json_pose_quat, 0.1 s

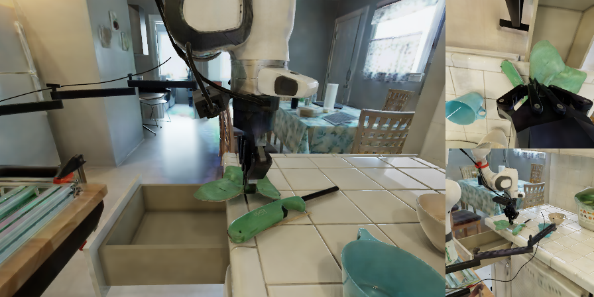R 481 122 54, -1 -1 -100, -14 99 -1, 9. Camera 424 -229 263, 2 93 -36, 100 -1 1
{"arm": {"position": [0.481, 0.122, 0.054], "rotation": [0.005, 0.070, -0.997, 0.006], "gripper": 0.009}}

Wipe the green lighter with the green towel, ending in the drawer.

{"arm": {"position": [0.477, 0.074, 0.062], "rotation": [0.002, 0.069, -0.998, 0.004], "gripper": 0.000}}
